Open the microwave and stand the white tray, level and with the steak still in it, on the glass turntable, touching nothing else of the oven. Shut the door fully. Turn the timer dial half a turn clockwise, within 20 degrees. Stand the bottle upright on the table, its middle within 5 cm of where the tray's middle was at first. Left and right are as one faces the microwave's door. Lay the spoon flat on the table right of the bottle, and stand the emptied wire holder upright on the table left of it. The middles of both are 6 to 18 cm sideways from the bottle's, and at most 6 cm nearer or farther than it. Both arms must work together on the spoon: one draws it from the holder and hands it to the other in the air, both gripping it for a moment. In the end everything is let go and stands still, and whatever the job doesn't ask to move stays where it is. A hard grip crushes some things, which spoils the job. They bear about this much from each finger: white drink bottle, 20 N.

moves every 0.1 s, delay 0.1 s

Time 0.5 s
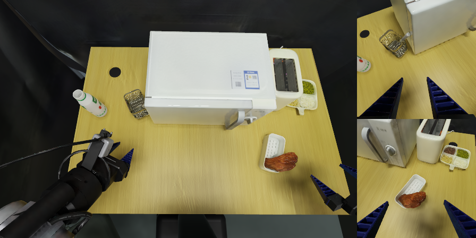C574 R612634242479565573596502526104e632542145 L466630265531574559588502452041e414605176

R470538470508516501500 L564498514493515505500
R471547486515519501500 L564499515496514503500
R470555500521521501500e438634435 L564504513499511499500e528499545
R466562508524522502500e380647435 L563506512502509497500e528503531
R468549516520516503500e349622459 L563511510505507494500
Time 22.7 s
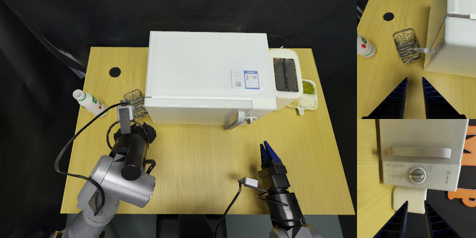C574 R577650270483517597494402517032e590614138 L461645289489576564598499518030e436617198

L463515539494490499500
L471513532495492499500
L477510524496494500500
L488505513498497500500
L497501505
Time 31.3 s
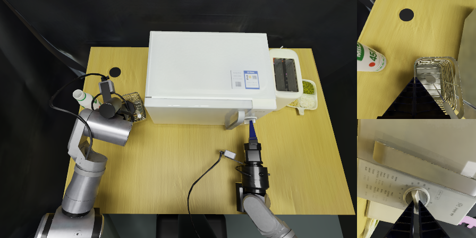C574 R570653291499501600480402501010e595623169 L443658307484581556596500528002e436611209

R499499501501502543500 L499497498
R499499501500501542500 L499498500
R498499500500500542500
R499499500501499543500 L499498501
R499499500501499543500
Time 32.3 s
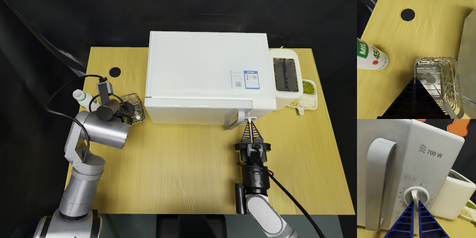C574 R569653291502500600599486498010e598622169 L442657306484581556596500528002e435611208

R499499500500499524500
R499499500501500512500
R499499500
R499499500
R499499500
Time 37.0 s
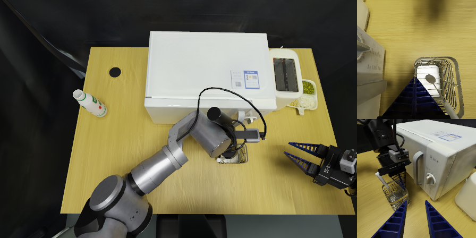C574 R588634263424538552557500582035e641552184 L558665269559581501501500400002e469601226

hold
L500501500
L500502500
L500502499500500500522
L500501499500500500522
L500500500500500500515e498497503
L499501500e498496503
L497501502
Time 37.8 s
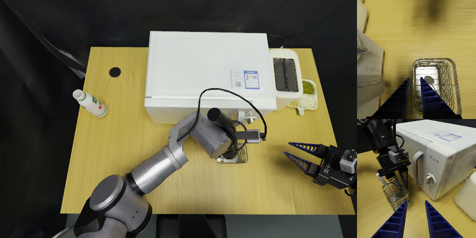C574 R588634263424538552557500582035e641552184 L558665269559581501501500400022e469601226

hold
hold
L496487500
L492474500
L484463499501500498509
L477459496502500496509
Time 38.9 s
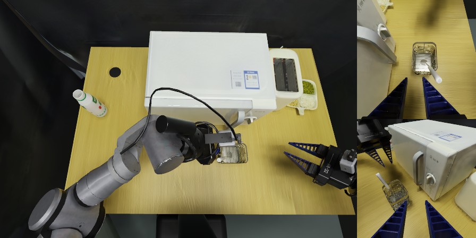C574 R588634263424538552557500582035e641552184 L532642264571569509508505400031e437604214

L480500464506492479500
L494511463504494482500
L503512473503495487500
L504507486501497493500
L502503493
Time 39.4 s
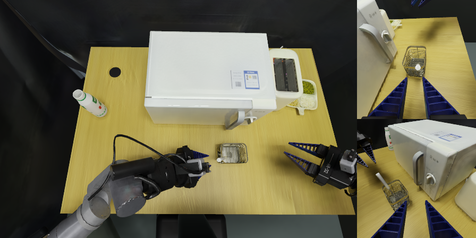C574 R588634263424538552557500582035e641552184 L528645251585547522520509402031e423612190

L501499499
L501499499
L501499499
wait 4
L511509502498499499500
L520516505497498499500
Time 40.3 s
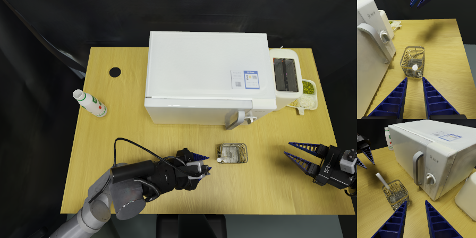C574 R588634263424538552557500582035e641552184 L529646251586546522521508403031e425614189

L525519506497498499500
L525518508498499500500
L520514506
L515509505
L507505503
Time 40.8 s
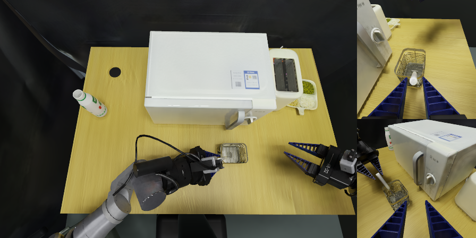C574 R588634263424538552557500582035e641552184 L540653254586547522522505403031e433618192

L503501501
hold
hold
L500500501500500500469
L500500501500500500469
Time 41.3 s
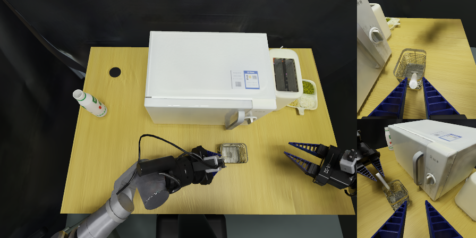C574 R588634263424538552557500582035e641552184 L541653254586547522522505403018e434618192

L500500501500500500483
L500500500500500500492
L500500500500500500492
L500500500500500500492
R486497496501493503500
R473494492502485505500
R462491490503480508500 L500486500
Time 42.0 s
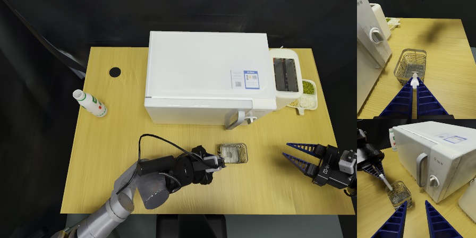C574 R582633261417535544547501588035e640555187 L541653254586547522522505403009e434618193

R458489490503478508500 L499471500
R455489489503476508500 L499456502
R455488490503476509500e487520536 L498450501
R464491492502481507500e486512535 L495449503498505496492
R472494493502485505500 L490451505496509493492
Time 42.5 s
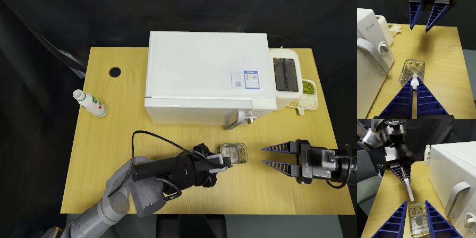C574 R560627256402520509510501600035e637565198 L541633252588545517519501402009e432615198

R486497496501492502500 L485467511495510493492
R496500499 L486479509494511493492
L490493508495505496492
Re498496504 L496498506
Re498496504
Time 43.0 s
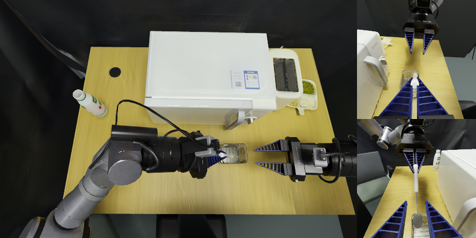C574 R557626255402518503503500600035e635567203 L536623255593537502505492400009e430609206

hold
hold
hold
hold
hold
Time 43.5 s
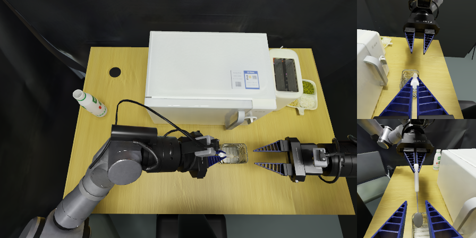C574 R557626255402518502503500600035e634566204 L536623255593537502505492400009e430609206

hold
R484502500500500500496
R468505501
R457506499
R458506499
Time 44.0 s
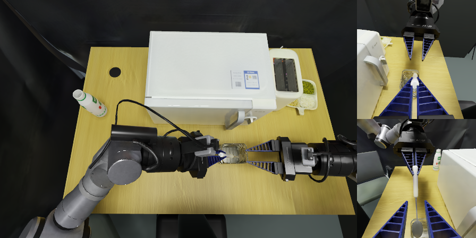C574 R547628256402518503503500600032e633567206 L536623255593537502505492400009e430609206

R468505498e490499516
R478503498e491495516
R490504498
R495501498
hold
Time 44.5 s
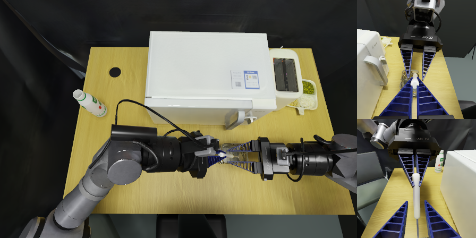C574 R537630255402518503503500600032e630567211 L536623255593537502505492400009e430609206

hold
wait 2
R499500500500500501468
R499500500500500501468
R500501500500500500481
R500501499500500500493
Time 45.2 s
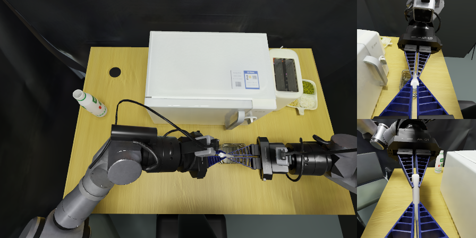C574 R537630255402518503503500600008e630567211 L536623255593537502505492400009e430609206

R500500499500500500493
R501500499500500500493
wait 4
L500500501501500500523
L500500501500500500523
L499501500500500500518
hold
hold
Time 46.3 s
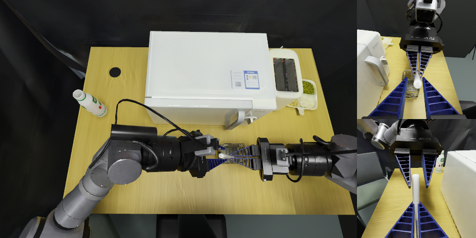C574 R537630255402518502502500600008e630567210 L536623256593537503506493400031e428609205

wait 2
L487495499
L475490498
R517501505500510500493 L459490503500494502527
R534502508500519499493e517484475 L450493504499489504527
R549505507498526498493e521479463 L443499509499480506515
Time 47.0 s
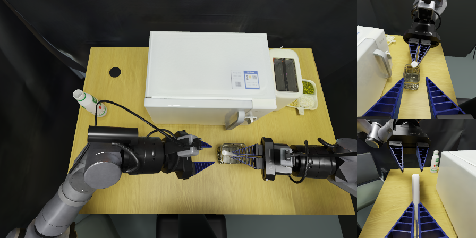C574 R544630258403518517517499599008e633565205 L520620256591540509513492401056e420605198

R554505506498529499493 L439505512499473508500
R558507507497531499493 L437508511499472509500
R557509507496531499493 L437508511500473508500
R555512507495531497493 L436508513501473506500e490494451
R554516507494531497493 L436508513501474504500e498499453
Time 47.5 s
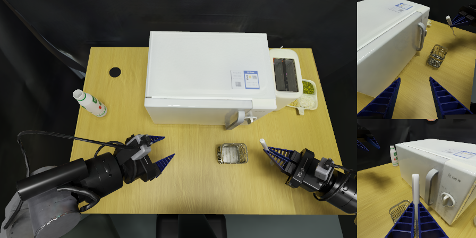C574 R575633264428523566568501574008e640557189 L487624264570552550560496420057e407598175

R551519508492530497493 L436507515502475501500
R550522508491530497493 L436508516503475500500
R548525508490528496493 L435509516504476499500
R547528507488528496493 L436509517505477498500
R544535508484525496493 L434510519506477498500
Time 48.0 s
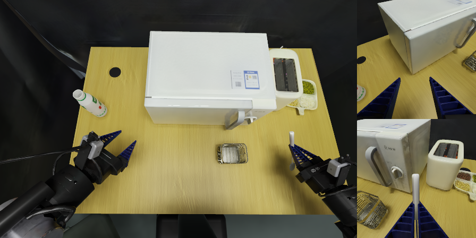C574 R604646268476541588597502526008e641555185 L455628273542547578588500453057e410601157

R539539508481521496493 L435510520506478497500
R521521508489512498493 L461507512503487498500
R514525505486506499493 L462508514505488499500
R510525501487503499493 L474505511504492499500
R513524506487504499493 L463509515505488498500
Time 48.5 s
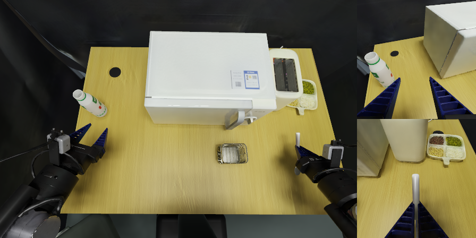C574 R617662270497565576600501504008e640557190 L432632280521540589597500477057e417607153

R511524502487503499493 L475503513505492499500
R510530506485502500493 L466509519507490499500
R511540502481502500493 L455510531511487499500
R508526505488501499493e490509524 L468512520507491498500
R506514507497500499493e495511509 L479509515505494499500
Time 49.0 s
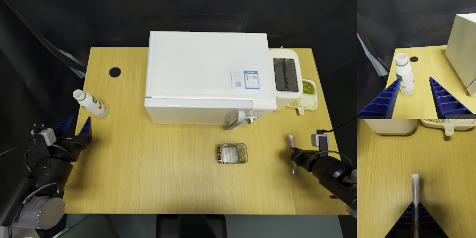C574 R622678270500584555600500499008e637561200 L415635291505526596600500495057e421612157

R502517502 L476508518506493500500
R500518499 L484507512504495499500
R499514500 L496504504
R499507500
R499503500
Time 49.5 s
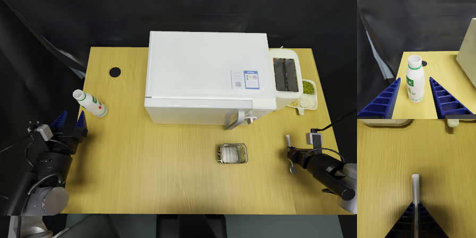C574 R623685270500584554600500499008e635566202 L408637295499521598600500501057e421613161

hold
hold
hold
hold
hold
hold
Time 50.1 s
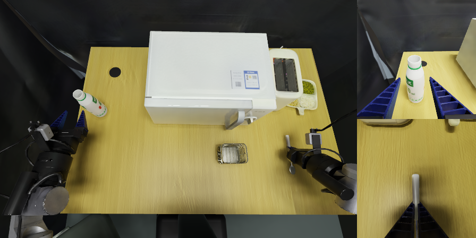C574 R623685270500584554600501499008e635566202 L409637295499521598600500501057e421613162

hold
R500500500499500500519
R500500500499500500519
R500499501500500499514
hold
hold
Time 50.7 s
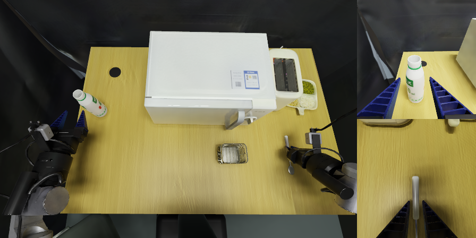C574 R623685271501584554600500499025e635566202 L409637295499521598600500501057e421613162

hold
hold
R500489501 L499502511500501500500
R500479501 L499504522500502500500
R507468500 L498505530500502501500
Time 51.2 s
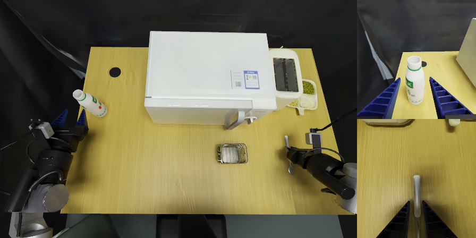C574 R622681271501584554600500498025e636562201 L408637299500520598600500500057e420612166

R511463497 L498507533499502500500
R523460493502500500500 L499506529
R531460490504499500500 L499505523
R538460487503500500500 L500505517
R535460489503500500500 L500503513e493491515
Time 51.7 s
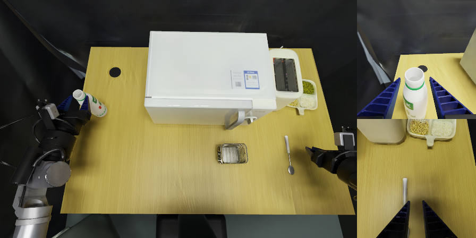C574 R635662266500583556600500499025e639548192 L408640313502521598600500498057e415608179

R529466493 L500502507e495493508
R523475493 L501501502
R512486497
R506493500
R502498501
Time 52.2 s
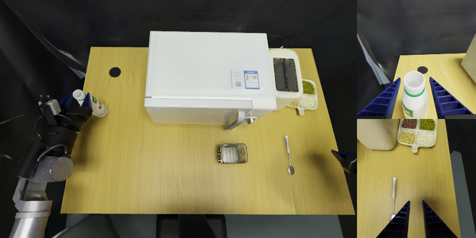C574 R643651263500582558600500499025e639540183 L408641314502521598600500498057e414607182

R502499500
hold
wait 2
L500501499500501500495e495495500
L499501499500501500495e495495501
L498502499500500501494
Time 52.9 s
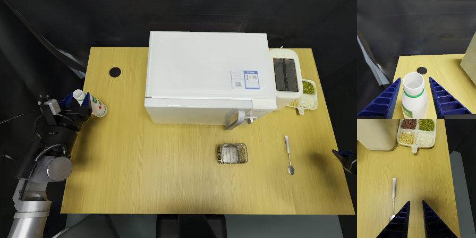C574 R644651263500581558600500499025e639540183 L408640314503521598600500497053e413606182

L500501500500500500494
L499500500500500500494
L499499500500500500494
L500500500500500500494
L500500500500500500494
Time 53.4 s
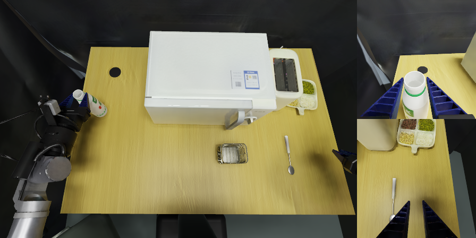C574 R644651263501581558600500499025e639540183 L408641314503521598600500497043e413606182

L500500500500500500494
L500500500500500500494
L500500500500500500494
L500500500500500500494
L500500500500500500494
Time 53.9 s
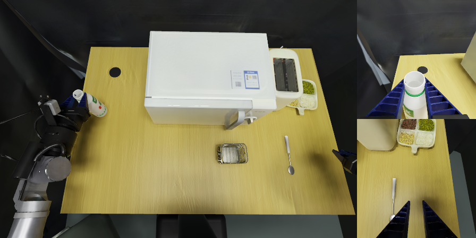C574 R644651263501581558600500499025e639540183 L408641314503521598600500497034e413606182

L500500500500500500494
L500500500500500500495
L500500500500500500507
hold
hold
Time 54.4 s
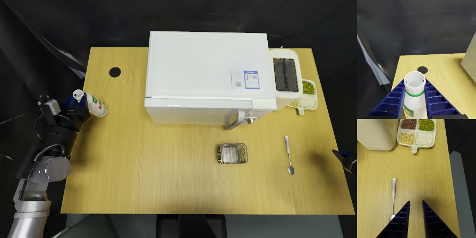C574 R644651263501581558600500499025e639540183 L408641314503521598600500497033e414607182

L500494500
L500487500
L500482501
L499482501e501501497
L500489500e498498498
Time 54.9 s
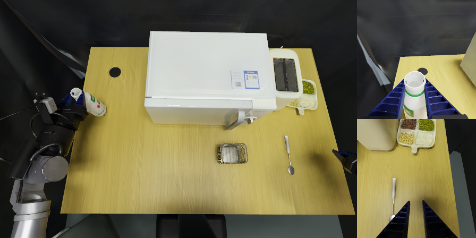C574 R644651263501581558600500499025e639540183 L408635314503521598600499497033e416609181

L500495500
hold
hold
hold
L511496485500502500500
L521492470500505500500
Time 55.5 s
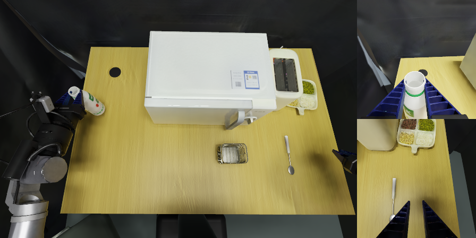C574 R644651263501581558600500499025e639540183 L409634312504521598600500496033e415607176

L529489457501508500500
L533487451501509500500
L539487451500510501500
L543485455500512500500
L551484462500515500500
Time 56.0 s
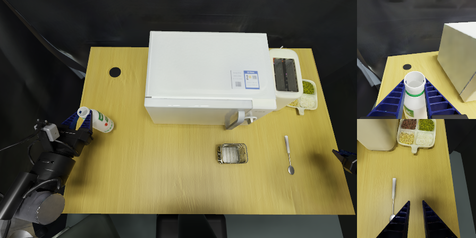C574 R644651263501581558600500499025e639540183 L427627289520520596598500480033e410600160

L557487466500517501500
L563487473500519500500
L566489477499520500500
L568490481499521501500
L569488485500522500500e486465544
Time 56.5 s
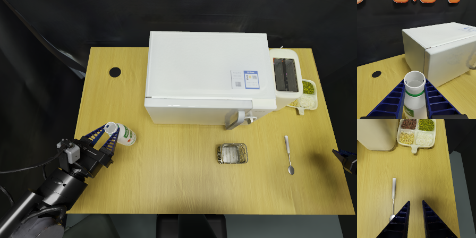C574 R644651263501581558600500499025e639540183 L458621276550521584586500448033e398578163

L569486488500522500500e492475546
L568487488500522500500
L569486489501521500500
L568487490501520500500
L569488490500518500500
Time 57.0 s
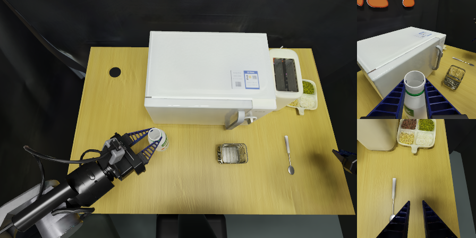C574 R644651263501581558600500499025e639540183 L493614270578521559561499420033e397571185

L568489491501516501500
L570490491501514500500
L570491492500513499500
L568492494501511499500
L568494495501510500500
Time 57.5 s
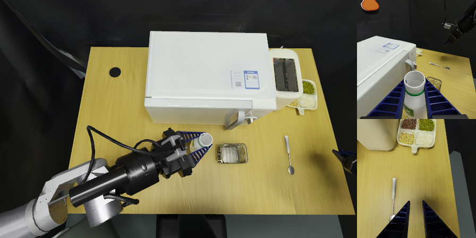C574 R644651263501581558600500499025e639540183 L529611265590522538539500408033e410584205

L568495497500507500500
L568496498500506500500
L568496498500505499500
L568498498500504500500
L568501497500504500500
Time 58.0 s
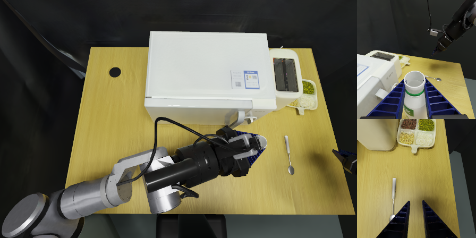C574 R644651263501581558600500499025e639540183 L564609263593521528529500404033e437600219

L568501497500504500500
L563514498500504501500
L558524499501503501500
L538542501
L523552500
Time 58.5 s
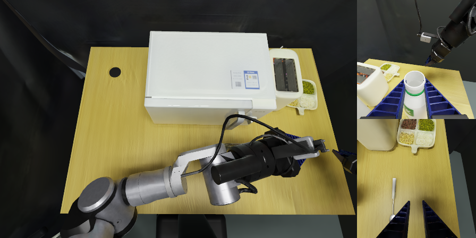C574 R644651263501581558600500499025e639540183 L594617261595520523523501403033e463604224

L511556502
L507550500
L503535502
L501524501e506493506
L501514500
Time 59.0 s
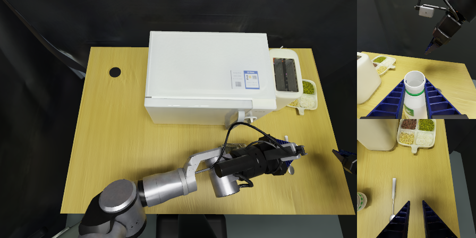C574 R644651263501581558600500499025e639540183 L597638262595521524524499403033e470605223

L500512499
L500506500
hold
hold
hold
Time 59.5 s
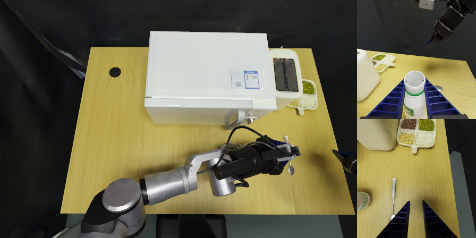C574 R644651263501581558600500499025e639540183 L597641262595522523524501403033e470604224

L501499500499501499527
L501499500499501499527
L499501501501500501517
hold
hold
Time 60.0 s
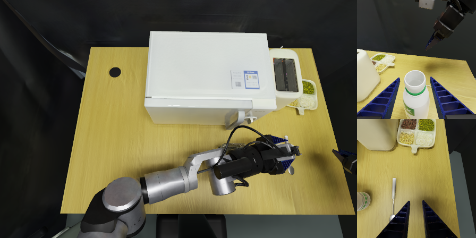C574 R644651263501581558600500499025e639540183 L597641262595522523524500403059e470603224

hold
hold
L491497498
L482493496
L472490495
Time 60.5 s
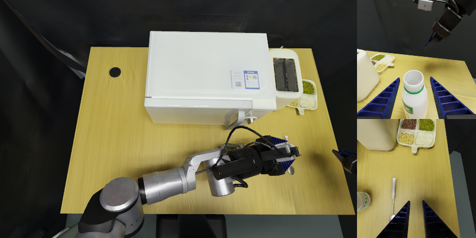C574 R644651263501581558600500499025e639540183 L593640261595522523523500403059e465604224

L469487493
L460486493499500501500
L454485494499499502500
L448485495499498504500
L446484495499499504500
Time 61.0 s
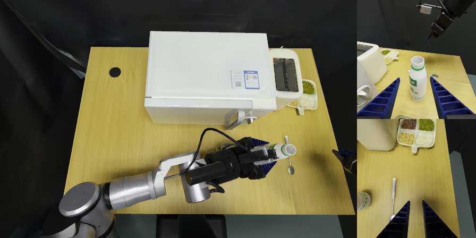C574 R644651263501581558600500499025e639540183 L572634258594526524525499403059e444603221

L445483496499499504500
L445485496499499505500
L445485495499499505500
L445485496499499505500
L456486497499499504500e465468487
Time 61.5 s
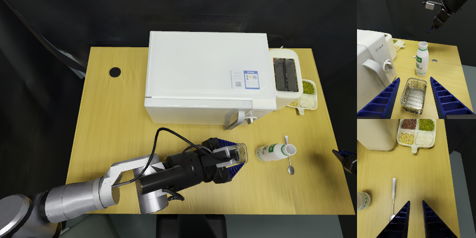C574 R644651263501581558600500499025e639540183 L543627257590534525527498404059e421591217

L466490497500499503500e475474488
L483494498
L495499499
hold
hold
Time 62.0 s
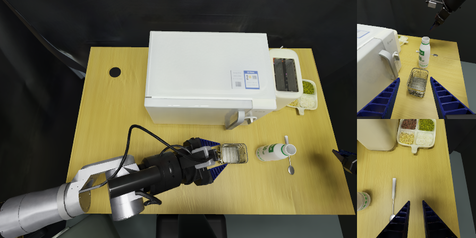C574 R644651263501581558600500499025e639540183 L534624256589537526528499404059e412582213

hold
hold
hold
hold
hold
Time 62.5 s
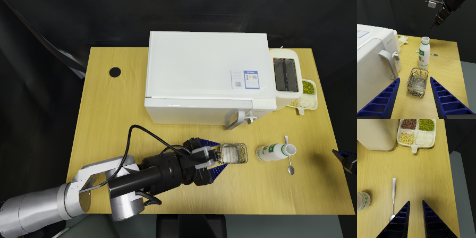C574 R644651263501581558600500499025e639540183 L534624256589537526528499404059e412582213

hold
hold
hold
hold
hold
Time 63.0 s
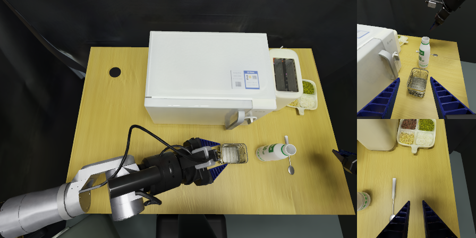C574 R644651263501581558600500499025e639540183 L534624256589537526528499404059e412582213

hold
hold
hold
hold
hold
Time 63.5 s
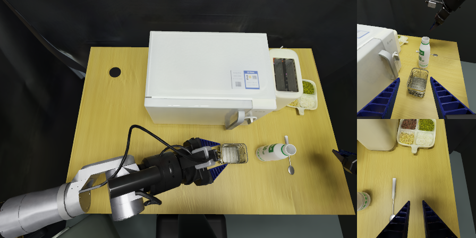C574 R644651263501581558600500499025e639540183 L534624256589537526528499404059e412582213

done
